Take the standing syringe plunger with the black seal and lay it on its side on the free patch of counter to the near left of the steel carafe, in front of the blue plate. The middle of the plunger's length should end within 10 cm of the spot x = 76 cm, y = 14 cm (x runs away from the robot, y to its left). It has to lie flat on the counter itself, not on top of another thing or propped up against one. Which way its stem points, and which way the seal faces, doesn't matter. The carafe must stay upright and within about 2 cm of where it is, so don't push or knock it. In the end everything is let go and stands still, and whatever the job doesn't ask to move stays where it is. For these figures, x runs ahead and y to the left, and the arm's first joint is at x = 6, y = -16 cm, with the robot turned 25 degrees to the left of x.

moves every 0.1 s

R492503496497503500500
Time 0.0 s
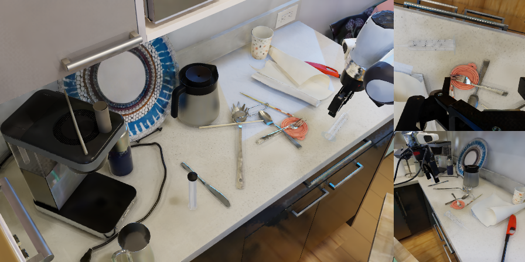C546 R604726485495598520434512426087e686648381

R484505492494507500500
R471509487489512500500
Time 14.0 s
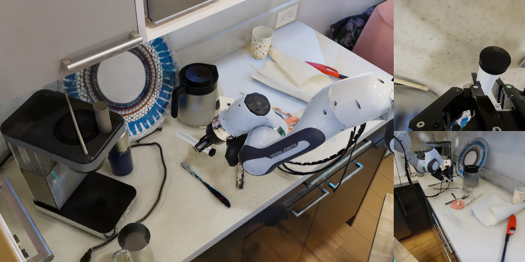C546 R501770486456584533436496424021e616664415

R498512506505495501490
R498511505505495501490
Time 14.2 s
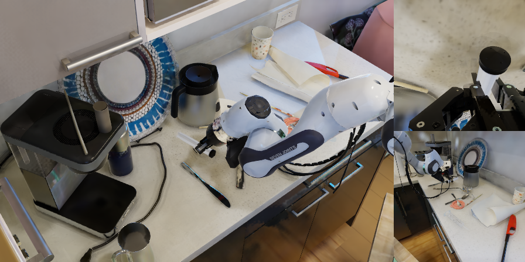C546 R501772486456583533437497423021e615665415

R498509506505496501490
R498509505504497500490
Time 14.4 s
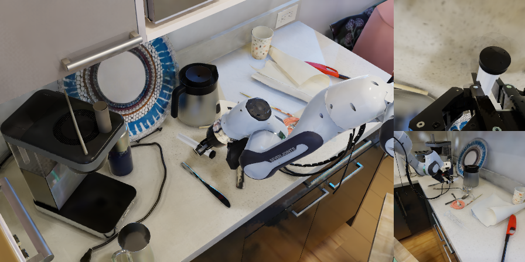C546 R501773486455583534437498422021e614665416

R498509504503497500490
R497509503503497500490
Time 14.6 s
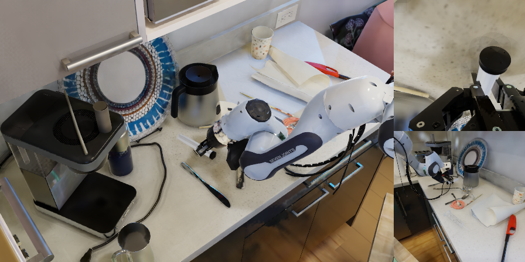C546 R501774486456583534437498422021e614666416

R496507503503497501490
R496505503503497501490
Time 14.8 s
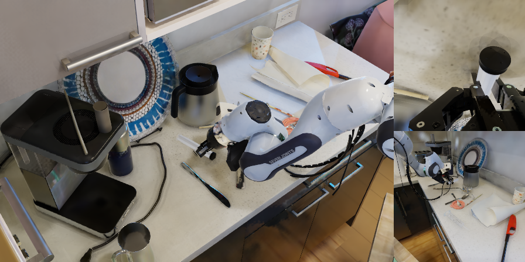C546 R501775486455583534437498422021e613666416

R496503503503497501490
R497501503503498500490
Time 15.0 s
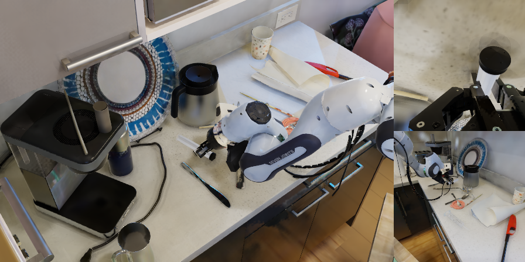C546 R501775486455583534438498422021e613666416

R497501503503498500490
R497501503
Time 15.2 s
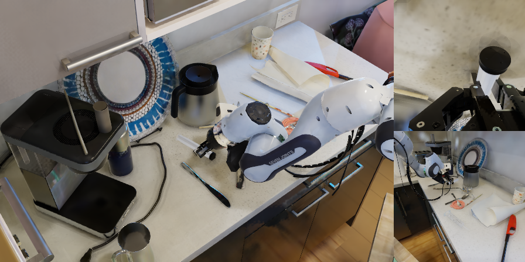C546 R501775487455582535438499421021e613667416

R497501502
R498500502
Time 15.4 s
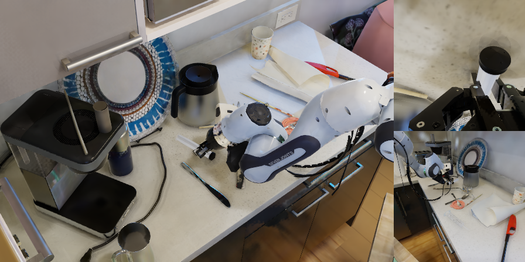C546 R501776487454582535439500421021e612667416

hold
hold
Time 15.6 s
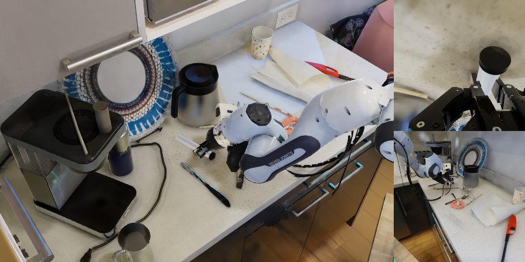C546 R501776487454582535439500421021e612667416

hold
R499500501500500500528
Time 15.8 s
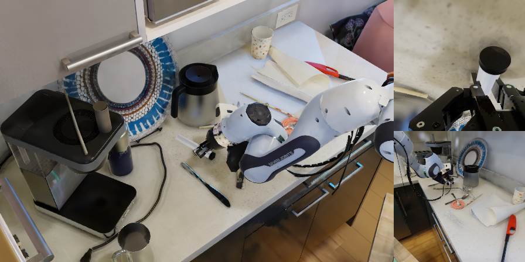C546 R501776487454582535439500421021e612667416

R499500500499500500528
R499499500499500500528
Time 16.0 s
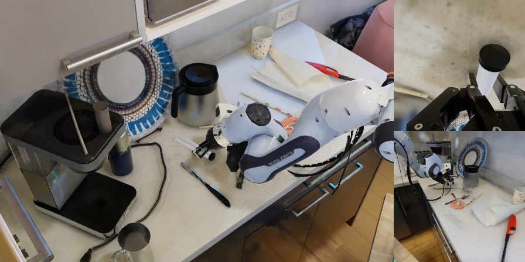C546 R501776487454582535439500421028e612667416

R500499500499500500521
R501493499499500500513
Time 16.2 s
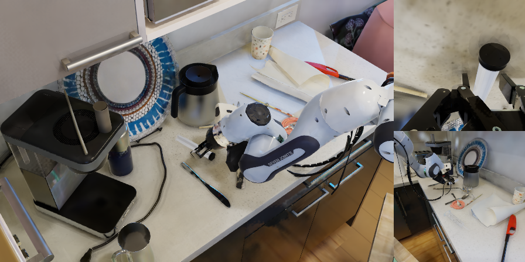C546 R500775487454582536439500421048e612667416

R503489498
R508473494
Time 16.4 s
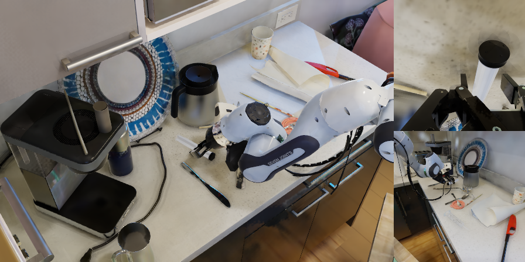C546 R500775487454581536439500421050e612667416

R514458490
R522446485
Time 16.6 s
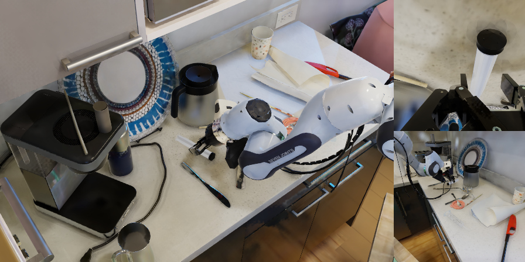C546 R499769488453581536439500421050e614665415

R529440480
R533447477
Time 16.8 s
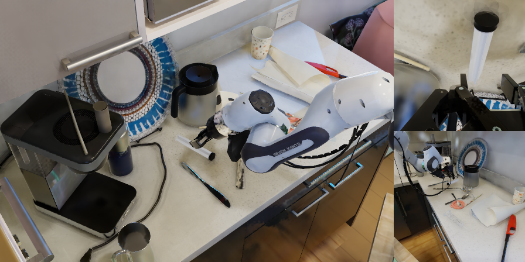C546 R501761487453580536440500420050e619661413

R534457476498500498500
R529475479498501498500
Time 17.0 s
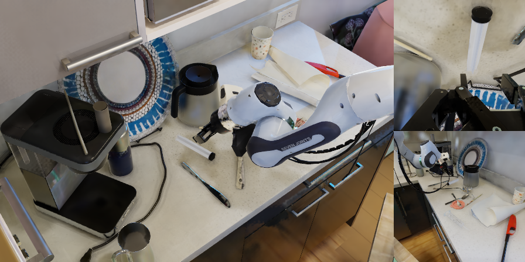C546 R503754485453580536440501420050e624657411

R524489484497501498500
R519498487497502498500
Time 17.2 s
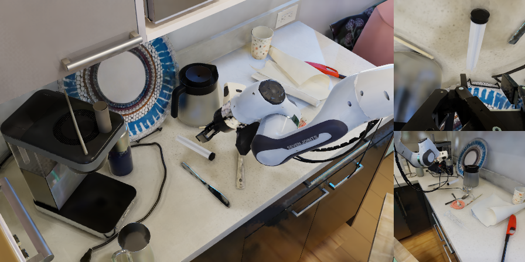C546 R505752483453581536440501420050e626656410

R515501490497502499500
R512500491498502499500
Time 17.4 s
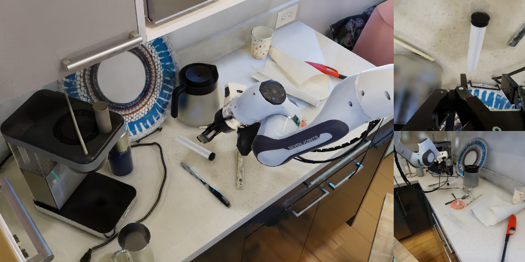C546 R506752483453581536440501420050e627655410

R511499492
R510498493
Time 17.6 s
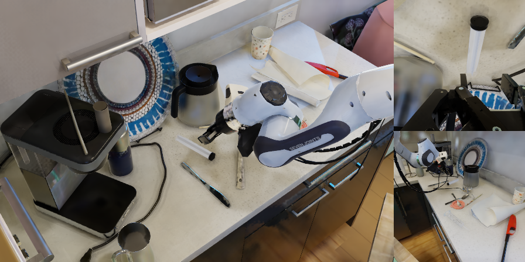C546 R507753482454581536440501420050e627655410

R508497495
R505497497
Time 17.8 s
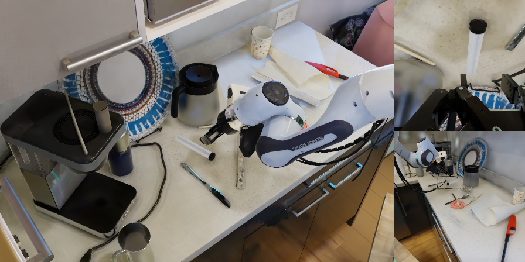C546 R508752481454582535439500421050e629654409

R502498499
hold
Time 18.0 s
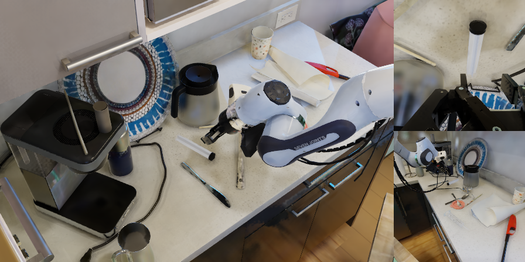C546 R509751481454582535439500421050e629654409

R498501501
R498502501
R498502501
R498502501
R498501501
R498501502
R498501502
R498501502
R498501501
R498501501
R497501501
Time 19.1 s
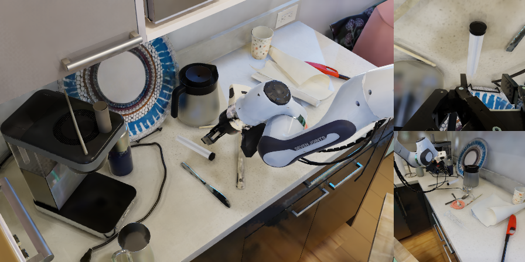C546 R509752481455582535439500421050e629654409

R497500501
R497500501
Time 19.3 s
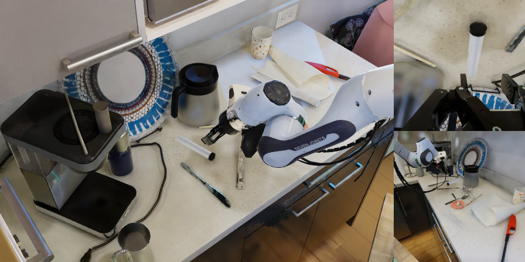C546 R509752481455582535439500421050e629654409

R497499501
R497499501
R498499501
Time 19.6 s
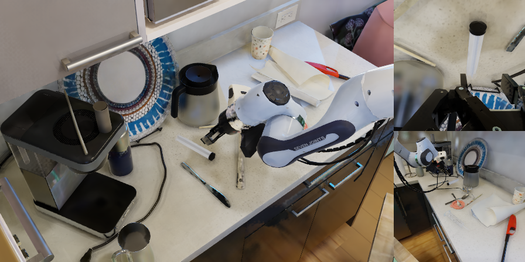C546 R509752481455582535439500421050e629654409

hold
hold
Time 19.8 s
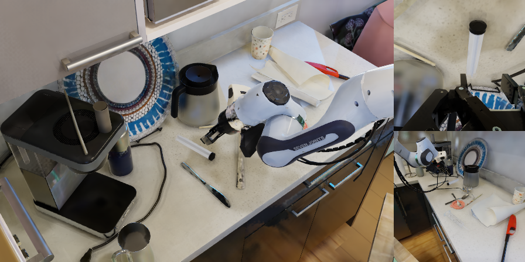C546 R509752481455582535439500421050e629654409

done
